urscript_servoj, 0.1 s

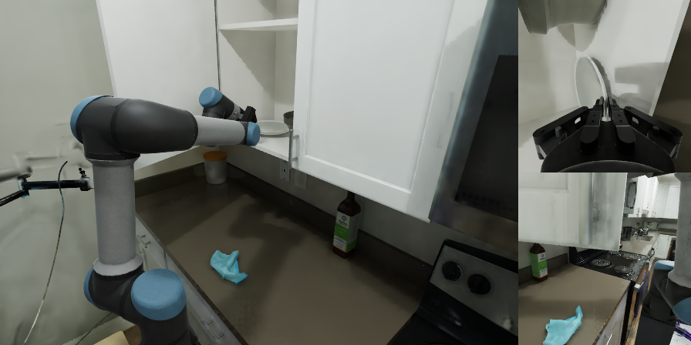R joints -156 -80 96 -160 -104 103, 615 355 497, 81 10 -58, -58 -2 -82, 8. Camera -178 -551 828, 61 68 -40, 74 -67 0
servoj([-2.7250, -1.3896, 1.6680, -2.7860, -1.8075, 1.7954])
rq_move(231)

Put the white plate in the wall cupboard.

servoj([-2.7265, -1.3864, 1.6726, -2.7941, -1.8066, 1.7943])
rq_move(254)
